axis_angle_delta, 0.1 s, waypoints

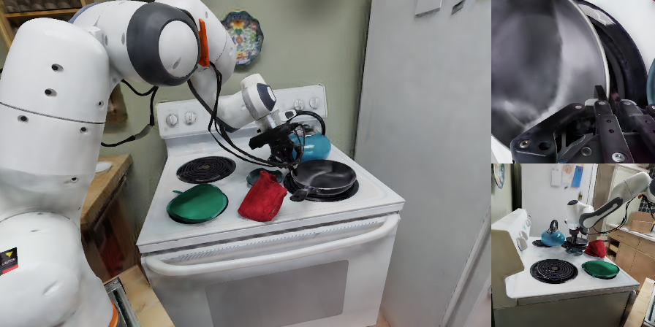R 659 76 38, 14 -41 -90, -43 79 -43, 7. Camera 73 -405 443, 56 71 -43, 76 -65 -9

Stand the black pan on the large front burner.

position: 0.2 -0.5 -0.3; rotation: -0.90 -0.38 -0.23 1.7; gripper: 0.0
